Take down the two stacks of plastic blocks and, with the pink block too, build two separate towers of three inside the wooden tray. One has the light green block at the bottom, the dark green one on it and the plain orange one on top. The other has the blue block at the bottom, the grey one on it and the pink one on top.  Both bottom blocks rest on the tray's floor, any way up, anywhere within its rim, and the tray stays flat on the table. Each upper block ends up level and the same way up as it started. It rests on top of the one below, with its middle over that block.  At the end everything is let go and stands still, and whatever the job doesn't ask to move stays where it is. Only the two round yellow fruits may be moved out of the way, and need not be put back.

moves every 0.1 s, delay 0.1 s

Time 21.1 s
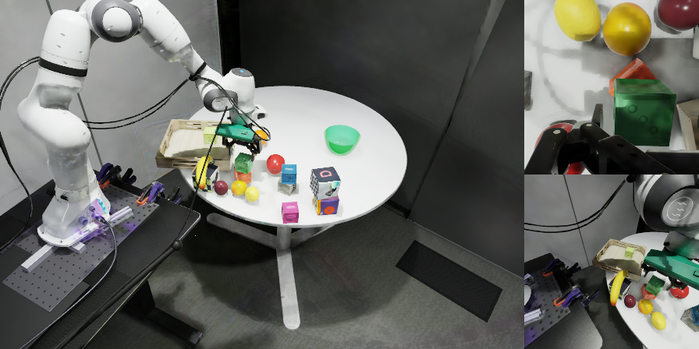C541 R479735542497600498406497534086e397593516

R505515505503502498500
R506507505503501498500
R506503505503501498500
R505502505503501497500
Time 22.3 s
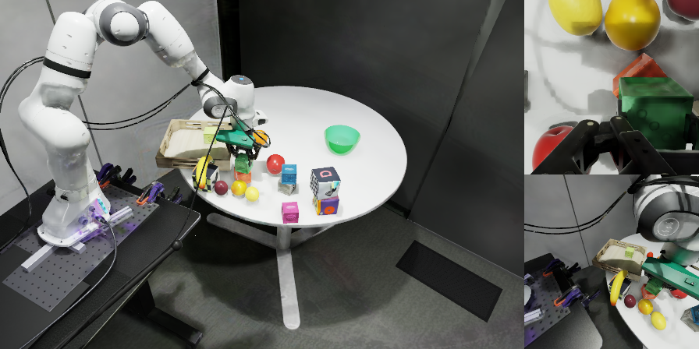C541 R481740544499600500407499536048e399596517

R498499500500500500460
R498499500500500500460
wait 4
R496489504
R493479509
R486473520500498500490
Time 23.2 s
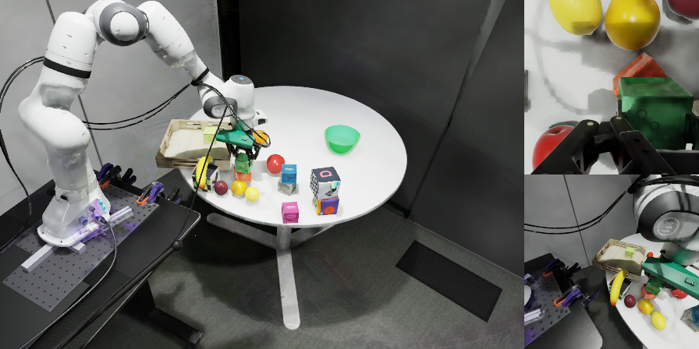C541 R481740544499600501407499536048e399596517

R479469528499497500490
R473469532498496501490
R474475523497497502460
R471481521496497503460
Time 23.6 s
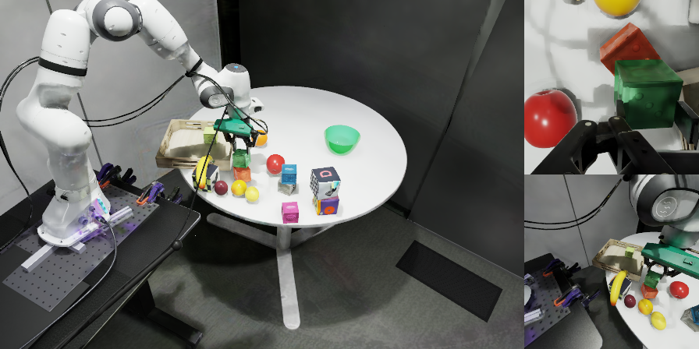C541 R478733555501600503405500531046e394593517

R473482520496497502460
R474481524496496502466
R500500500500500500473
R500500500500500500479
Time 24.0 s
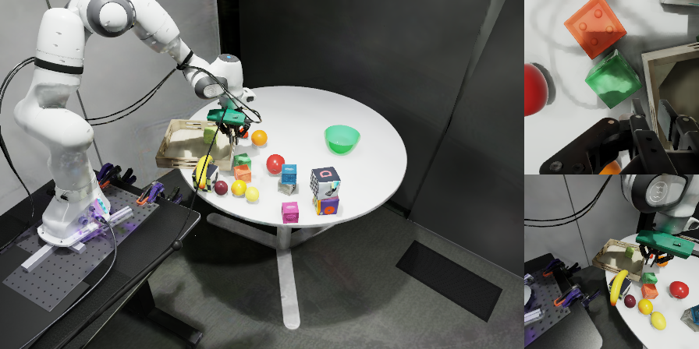C541 R471729564500600503404499526016e390591518

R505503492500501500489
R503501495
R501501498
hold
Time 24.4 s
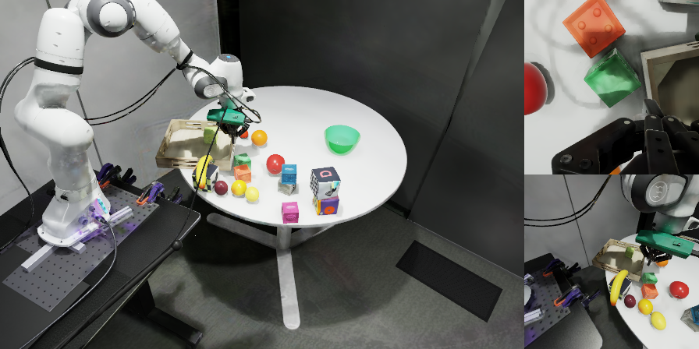C541 R471729564500600504404499527000e391590518

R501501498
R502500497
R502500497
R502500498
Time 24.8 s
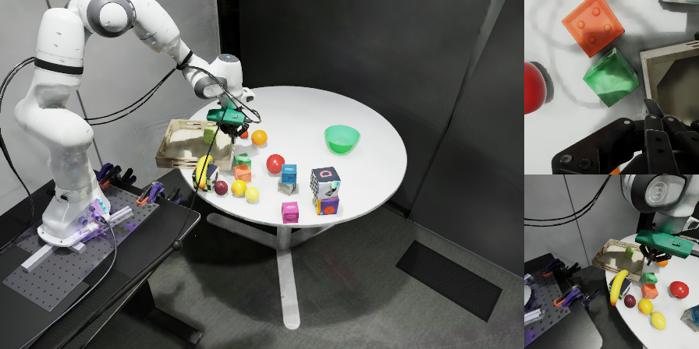C541 R471729564500600504404499527000e391590518

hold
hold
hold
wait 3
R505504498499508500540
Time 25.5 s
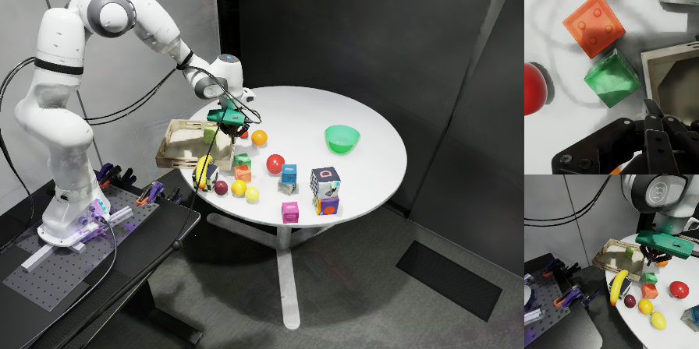C541 R471729564500600504404499527000e391590518

R509507497498516500540
R514511496498523501540
R518514496498527501540
R520515498498529501540
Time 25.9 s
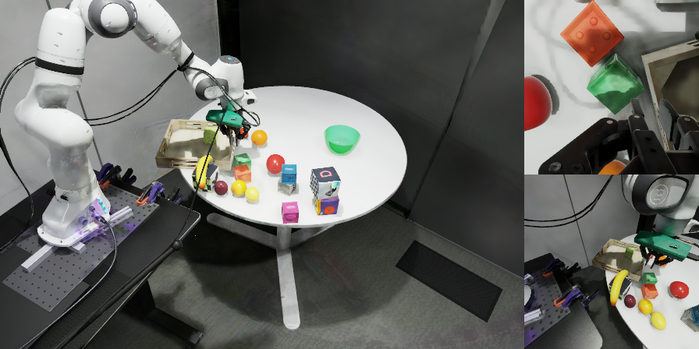C541 R472731562500600503408499538028e392591518

R520515500498530501540
R519514502499529501540
R516513503499526502536
R513511504499523502526
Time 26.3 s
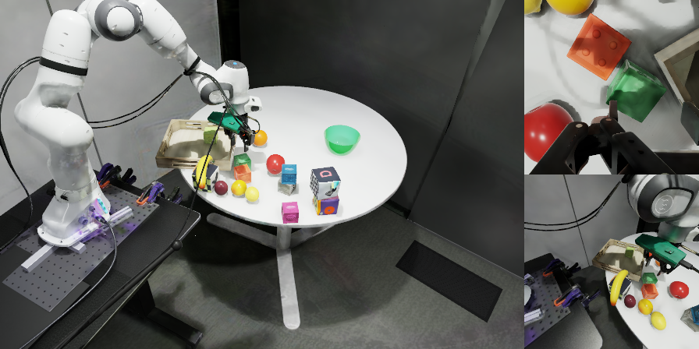C541 R477735560501600502421499561067e394595521

R509507505499517502517
R507506505499515502506
R506505505499515503500
R506505504499516503500
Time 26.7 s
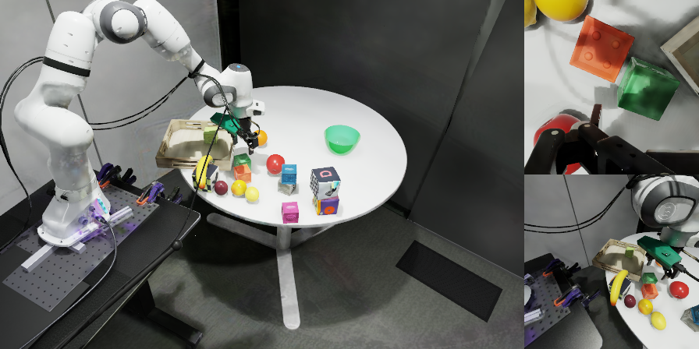C541 R480737560501600501431500572088e396598523

R507506503499517503500
R505504504499513502500
R503503505499509502500
R501501506499506502500
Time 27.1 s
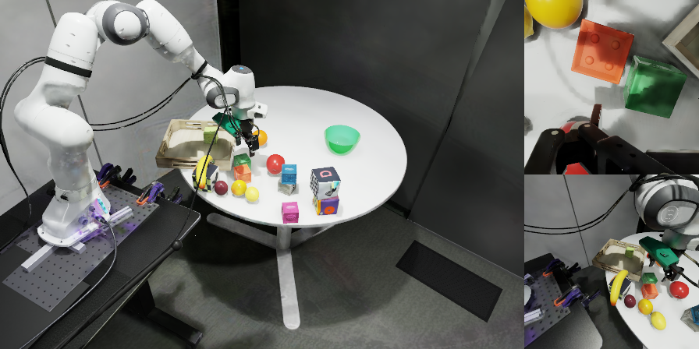C541 R482739559501600501439500579088e397600525

R500500506500505502500
R499499506500504502500
R499499505500504503500
R500500504500503502500
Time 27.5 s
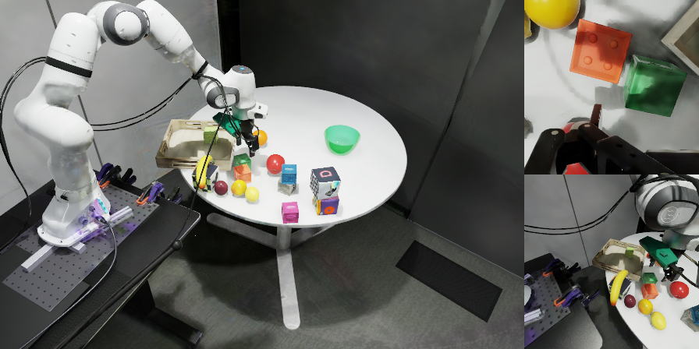C541 R482739559500600501441500581088e397600525

R501500503
hold
hold
hold
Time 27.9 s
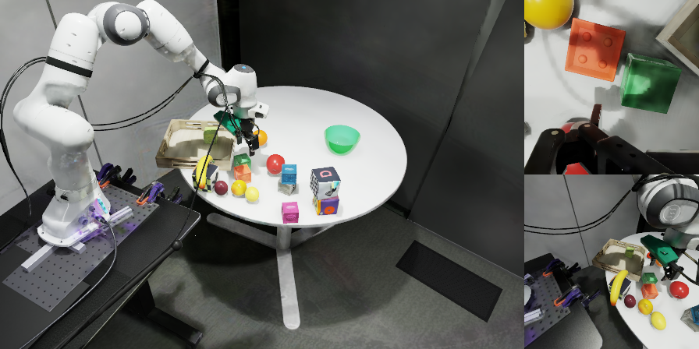C541 R482739561499600501443499582088e396601527

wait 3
R499506501
R498512502
R499517502
R499520503
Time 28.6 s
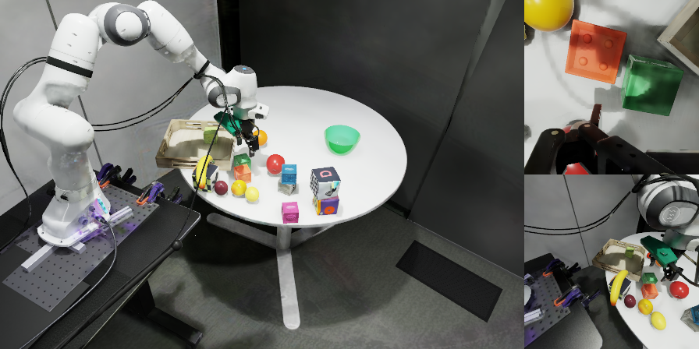C541 R482740560498600500443499582088e397602527

R501520504
R503518504
R505517504
R505515504
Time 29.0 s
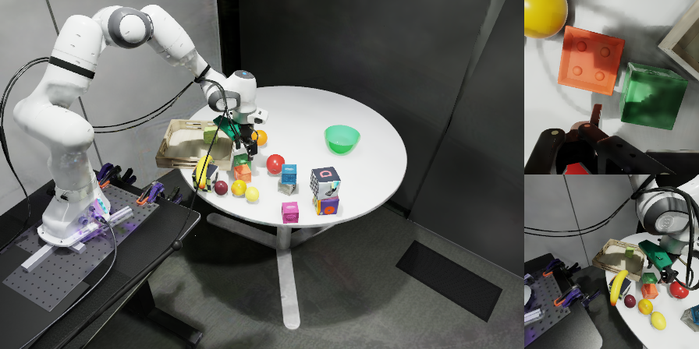C541 R480745560497600499444499583088e398605529

R505515504
R505514503
R505514503502499498500
R505513503502499498500
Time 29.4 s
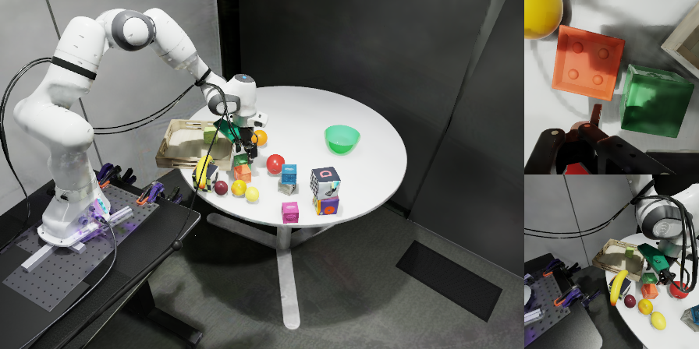C541 R480749560497600499444500583088e399607530

R505513504502500498500
R504512504502501498500
R504511504502502498500
R503509504502504498500
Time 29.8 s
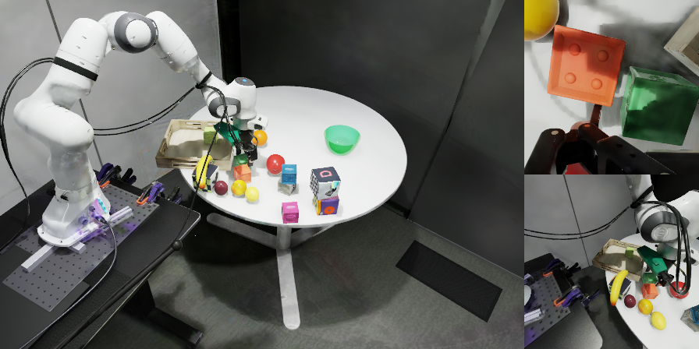C541 R480752560497600498445500584088e400609531

R504507504502503498500
R504505504502502498500
R504503504502501498500
R504502504502501498500
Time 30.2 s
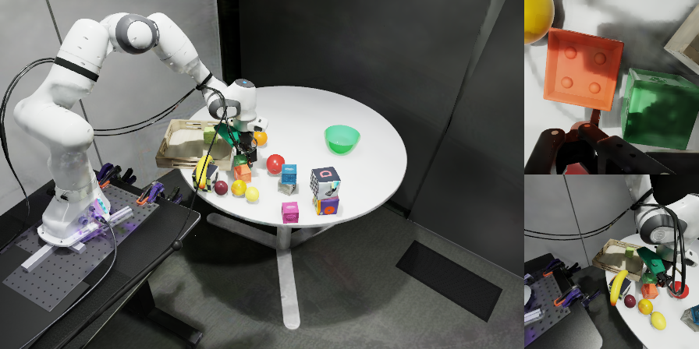C541 R480753560497600499447500585088e400610531

R503502504502501498500
R502502503
R501502501
hold
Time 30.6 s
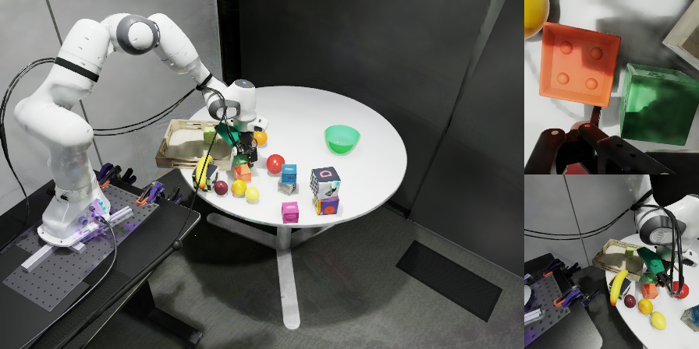C541 R481753561498600500448499585088e401610531

hold
hold
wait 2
R497499500500499500492
R495499500500499500492
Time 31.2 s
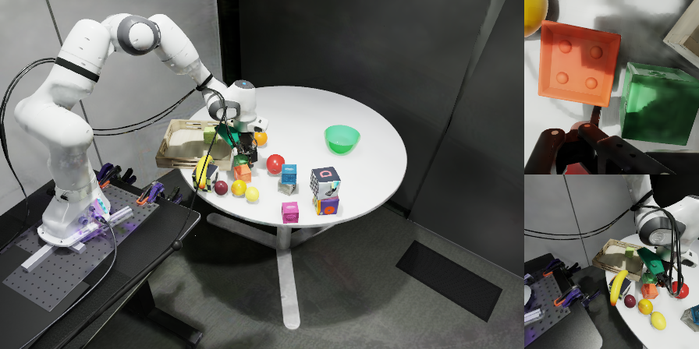C541 R481754561499600501448499585087e401610531

R495499500500499500460
R496499499500499500460
R496499498500500500460
R496499498500500500460
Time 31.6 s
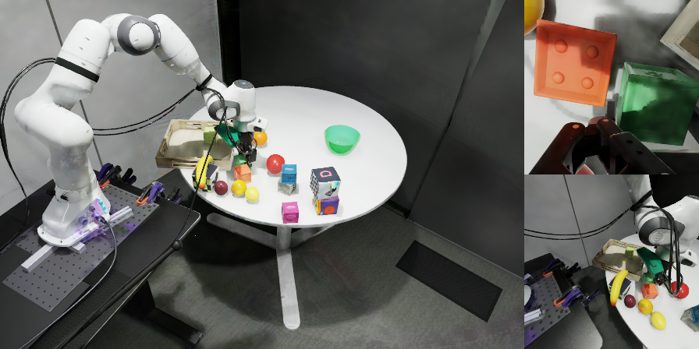C541 R481754562499600501448499585061e401610531

R496499498499500500460
R495500498499499500460
R495500498499500500460
R495500498499500500460
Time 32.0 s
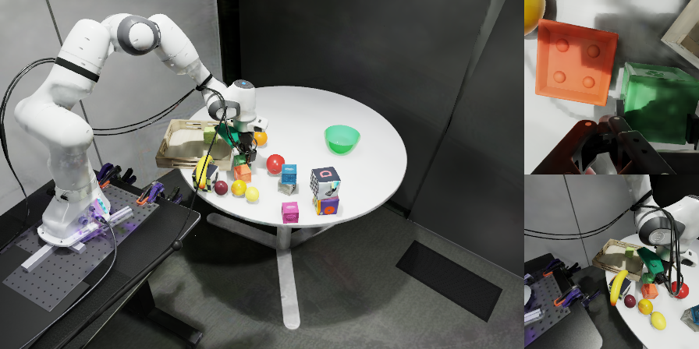C541 R481754562499600501448499585051e401610531

R495500498
R495500498
R495500498
R495499498
R499488500
R502476502
R498453507499497500490
R494431510499495501490
R480423521499492502490
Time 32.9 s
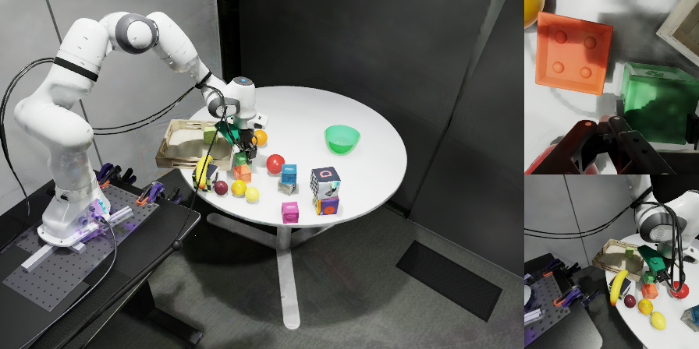C541 R482749564500600501447499585051e399608530

R467423529499491502490
R459440531498491502490
R457458529497491502490
R460471524497492502490
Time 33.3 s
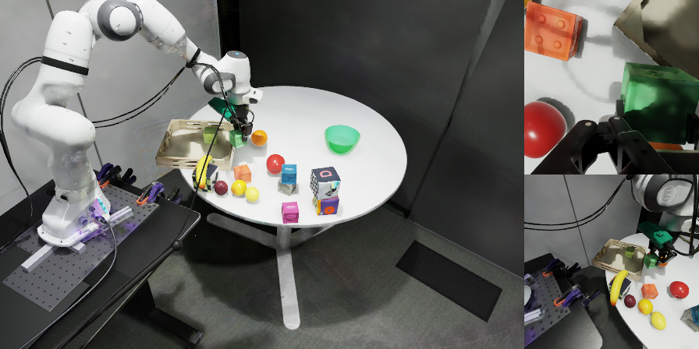C541 R475730576500600503440497580051e391598527

R472481514497494501490
R475485514497494501490
R474487516497494501490
R471486522497493501490
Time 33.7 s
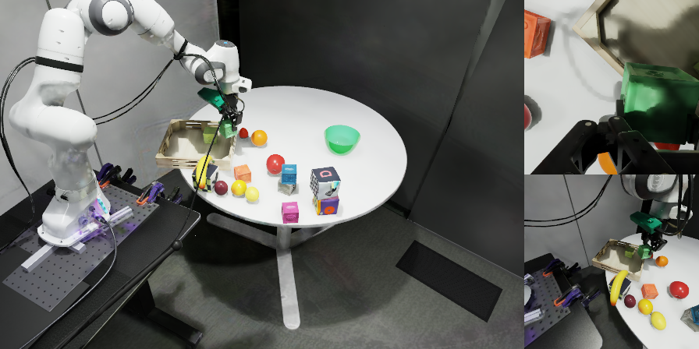C541 R466726584500600503435497576051e385594527

R474487519497494501490
R473490523497494501490
R474492525497494501490
R473495528497493501490
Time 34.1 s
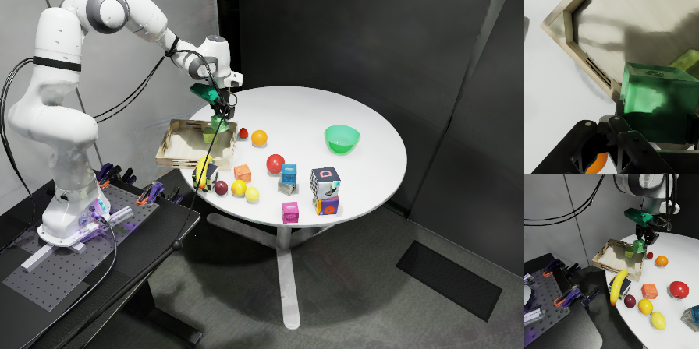C541 R457725593499600503430498571051e382594529

R480495524497494500490
R482502525497494500490
R486509524497494500490
R488515524497494500490
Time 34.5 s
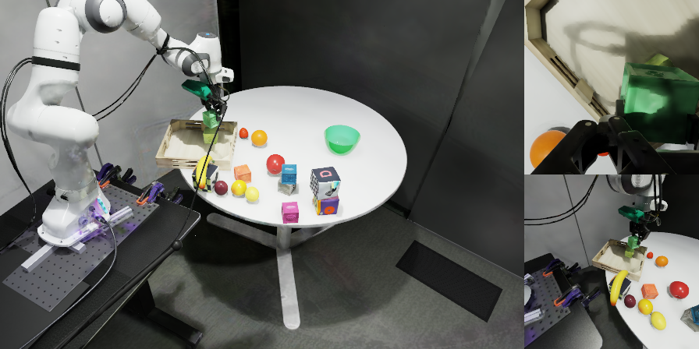C541 R448725601498600503426497567051e379594530

R491518523496494499490
R498514517497496499490
R504514512497497498490
R509514507498498498490
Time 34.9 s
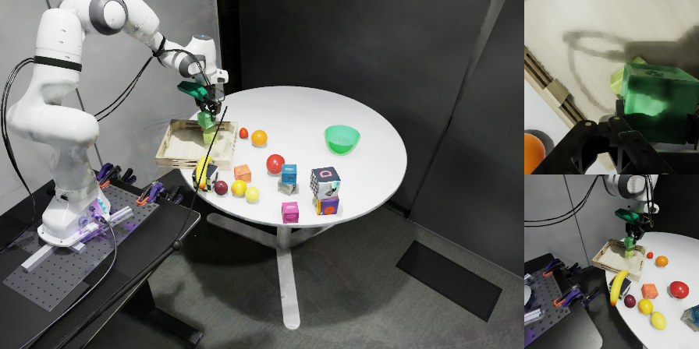C541 R442730606497600502422497563051e379597534

R511513505
R510513504
R509511505
R509510505
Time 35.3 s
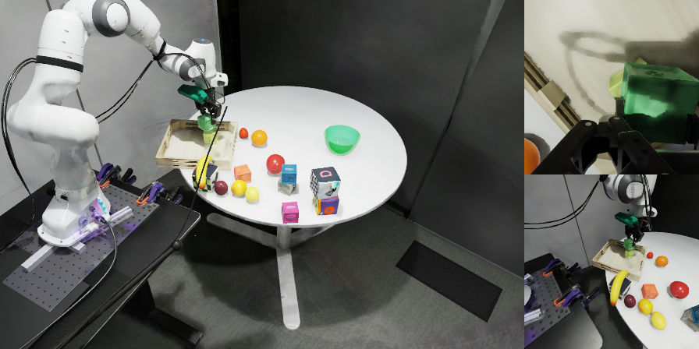C541 R442734607498600501422498563051e379600536

R509509506
R509509506
R509508506
R509505506
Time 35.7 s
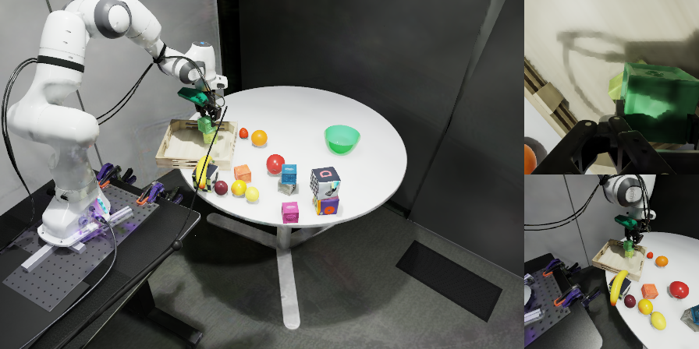C541 R442737607498600500422499562051e379601537

R509502505
R509500505
R509499505
R508500504
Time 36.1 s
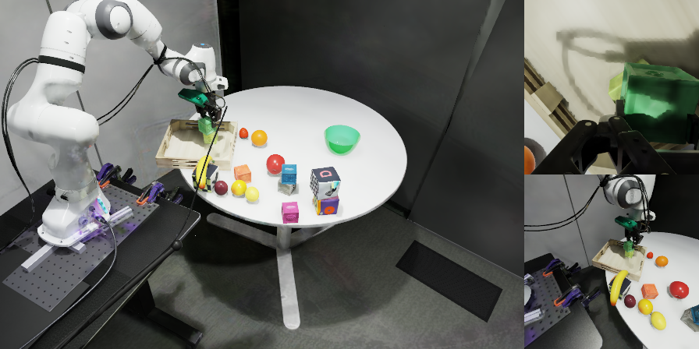C541 R443738607499600500422499562051e380602538

R505501502
R502501501
hold
hold
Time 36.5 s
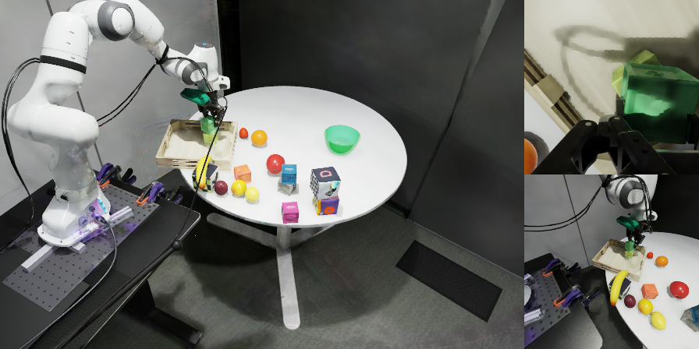C541 R445738609499600501422499563051e381603538

R498499498
R499498497
R499498497
R499498498
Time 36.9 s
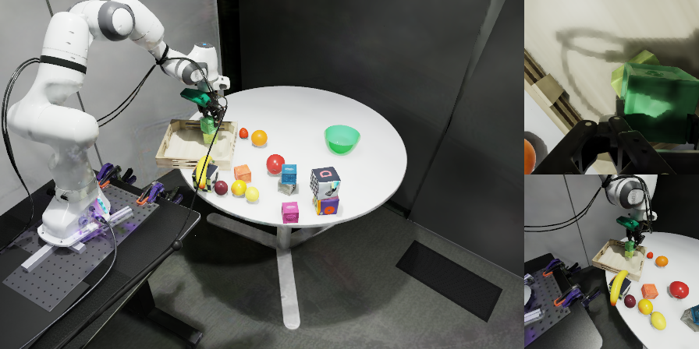C541 R444739609499600500421499562051e381604538

R500498498
R500498498
R500498499
R500498499
R500498499
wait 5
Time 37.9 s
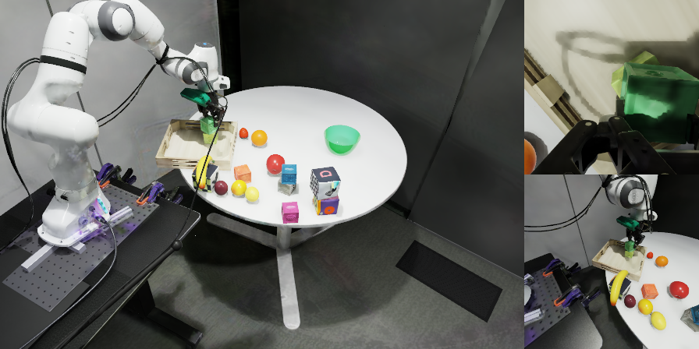C541 R444738608499600500421499562051e381603538

hold
hold
hold
R499501499500500500538
R499501499500500500538
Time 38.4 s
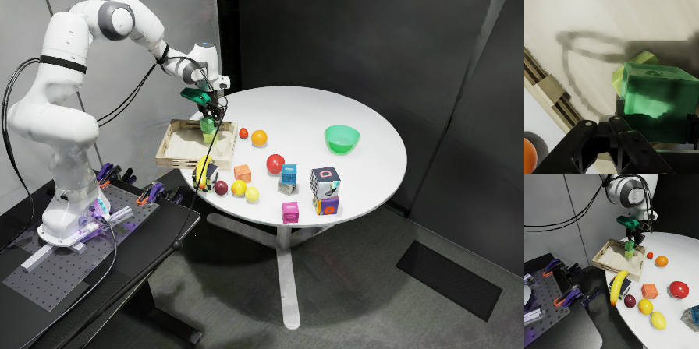C541 R444738608499600500422499562051e381603538

R499501499500500500538
R499501499500500500529
R499501499500500500519
R499501499500500500510
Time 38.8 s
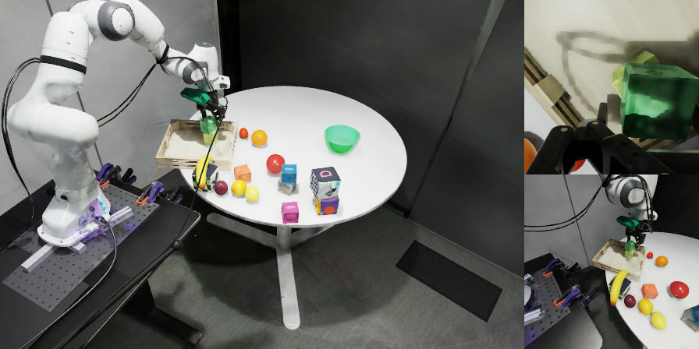C541 R444738608499600500422499562083e381603538

hold
hold
hold
hold
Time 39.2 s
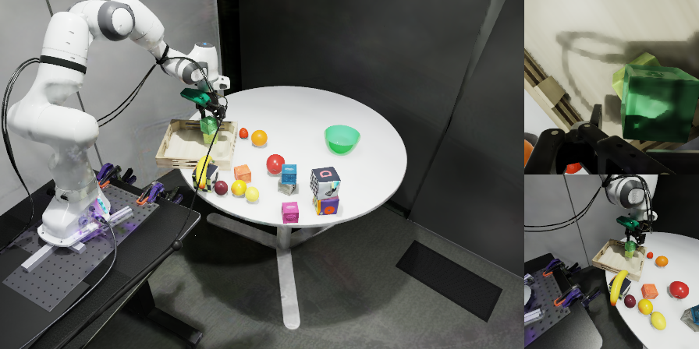C541 R444738608499600500422499562088e381603538

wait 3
R500487501
R500475501
R499458500
R498444498
R496454498499508497500
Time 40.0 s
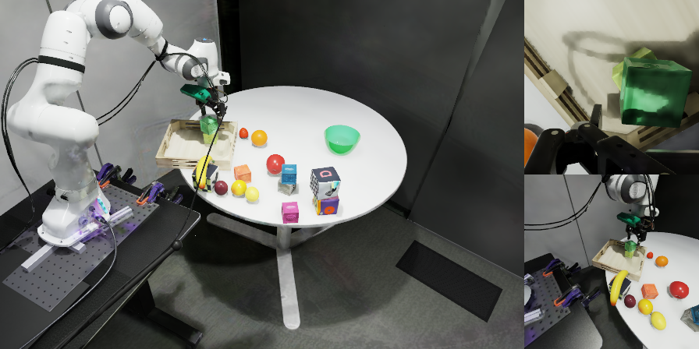C541 R445732609499600501421499562088e380600536

R494469498500515493500
R492486498500521490500
R490498499500524489500
R493502501500525487500
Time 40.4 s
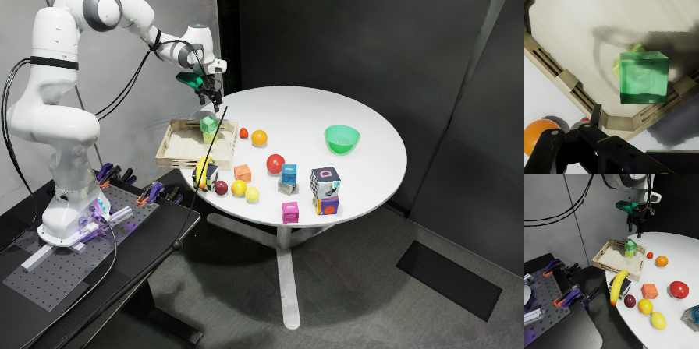C541 R444721609505600500431503573088e375594532

R496502502501525486500
R499500503501525486500
R500500505502525485500
R501501506502525485500
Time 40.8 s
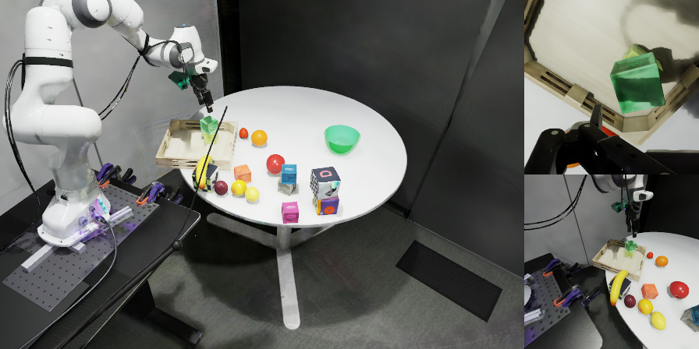C541 R440721608516599497454511588088e367594534

R502503507502525485500
R503505508501524485500
R504505508501524484500
R504506508501524484500
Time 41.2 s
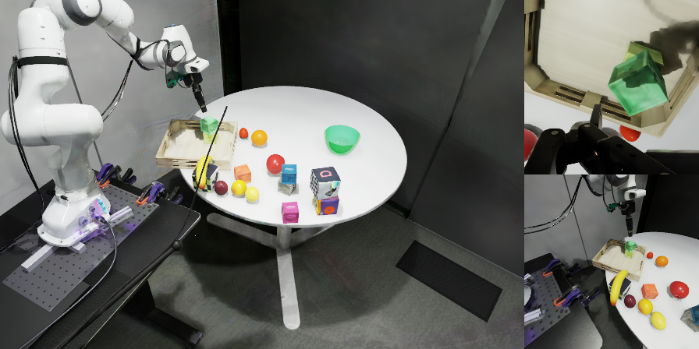C541 R438721609527596492480514597088e359595536

R504506509500525484500
R503506509500525484500
R504505511499525484500
R504505513499525484500
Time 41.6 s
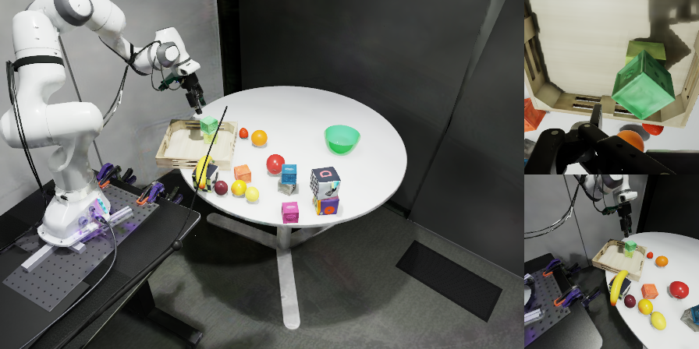C541 R436723608536592485508513599088e352600540

R504505514499524484500
R504507515499524484500
R503508515499524484500
R502510516499523485500
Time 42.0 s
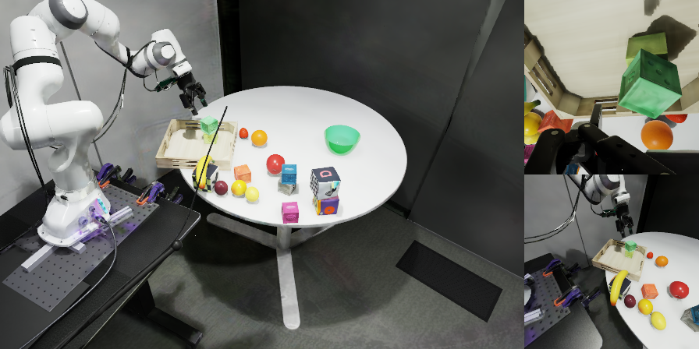C541 R435724608542587474535511593088e345606545

R501511517499522486500
R500510517500518489500
R499511517500516490500
R497512517501516491500
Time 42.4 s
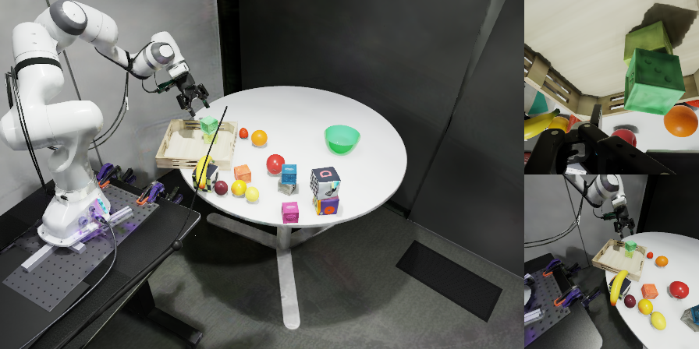C541 R435726609546581464556506583088e342615549

R496512516501516491500
R496510516500511494500
R498509515500505497500
R498508515
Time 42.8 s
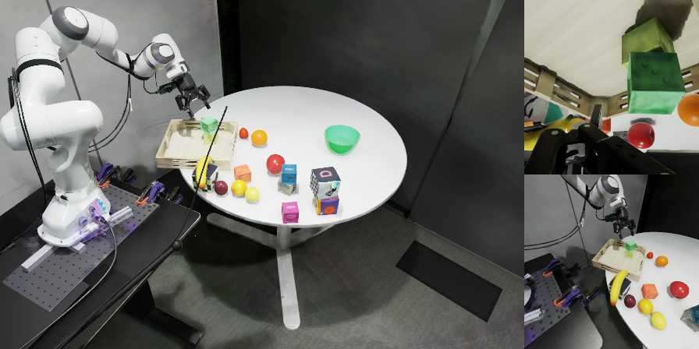C541 R435727609547577457567500574088e341621552

R498507513
R497506512
R497506512
R498506512
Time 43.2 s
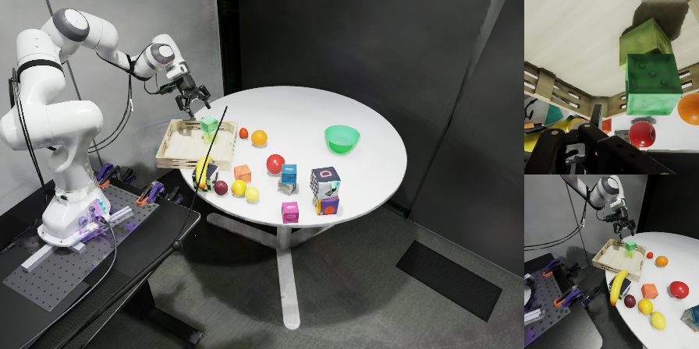C541 R435728610547577456568499573088e341623553

R499504509
R500503506
R501501502
hold
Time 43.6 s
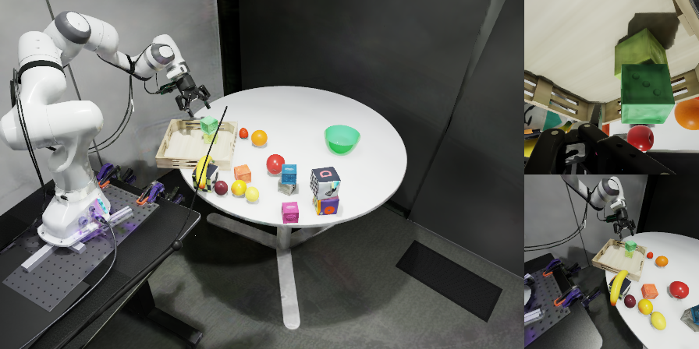C541 R434730613547577457568499573088e341625554

R500498499
R499498499
R498498499
R498499499
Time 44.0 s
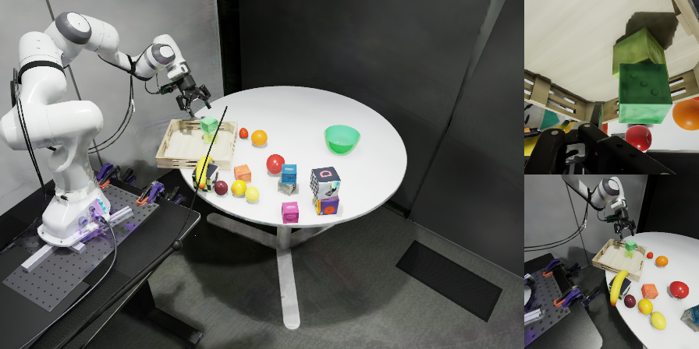C541 R435730613547577457568500574088e342626554

R498499499
R498499499
R498499499
R498499499
R498499499
R498499499
R498499499
R498500499
R498500498
R499501498
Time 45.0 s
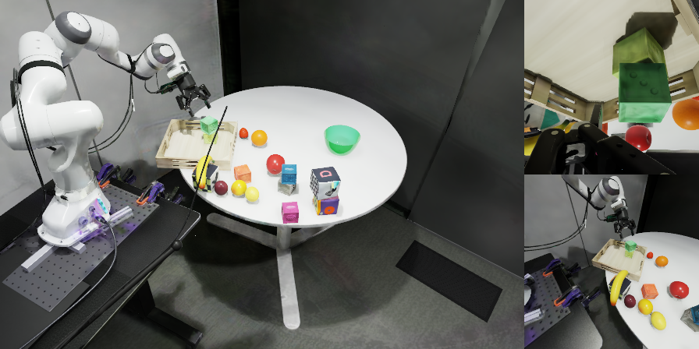C541 R435729613547577457568500574088e342625554

R499501498
R499501498
R499501499
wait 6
R505507496499499498500
R509513492497497497500
R512516490498497497500
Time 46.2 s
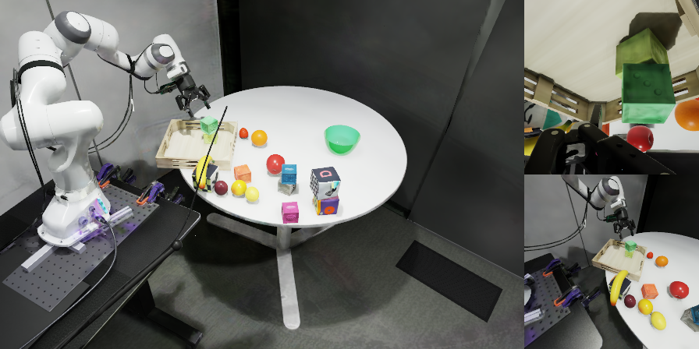C541 R434730612546577456568501573088e341625554

R516518491498497496500
R517516493499497496500
R518514495499497496500
R517513497499497496500
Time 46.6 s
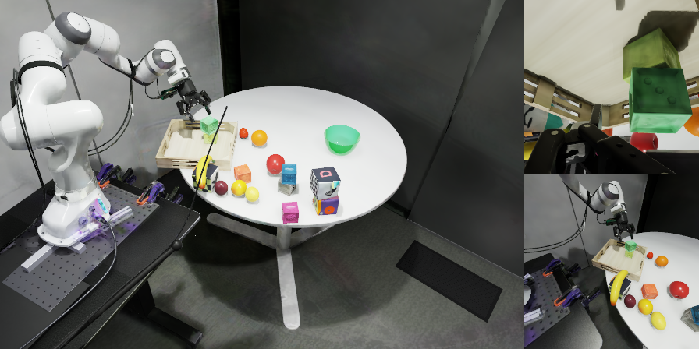C541 R436734609547576456568501574088e341626554

R517512498499498497500
R515509501499498497500
R515509501500498497500
R515509501500498497500
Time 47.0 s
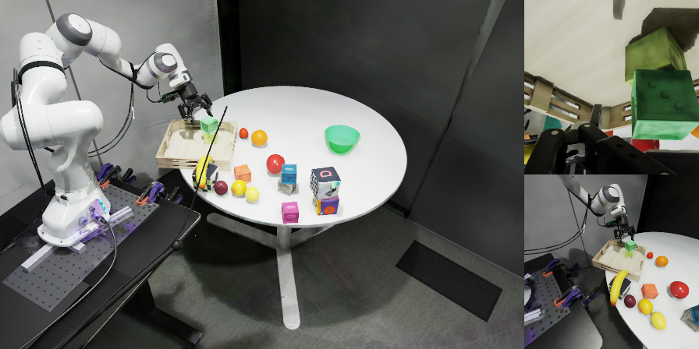C541 R437736607547576455568501574088e342627555

R514509502500497497500
R515510501500498497500
R515510500500498497500
R514509501500498497500
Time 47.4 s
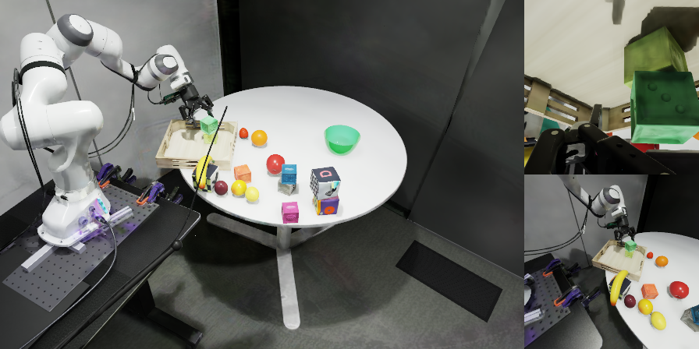C541 R438738606547576455568501574088e342628555

R513507502500498497500
R512506503500498497500
R511505504500498498500
R511504504500498498500
